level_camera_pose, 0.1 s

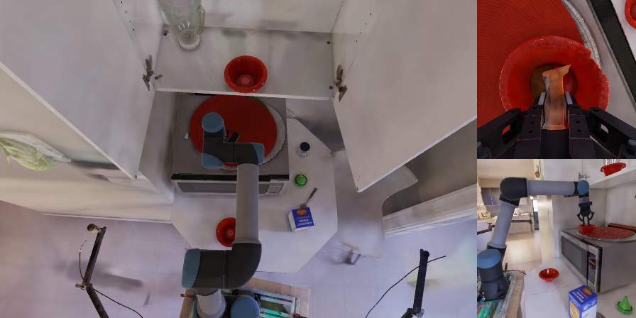R -76 1208 529, 6 99 10, -49 11 -87, 21. Camera 1596, 0 93 36, 100 0 0
R481802382506599510451511413021

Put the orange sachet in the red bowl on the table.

R482790374506599512451514414000
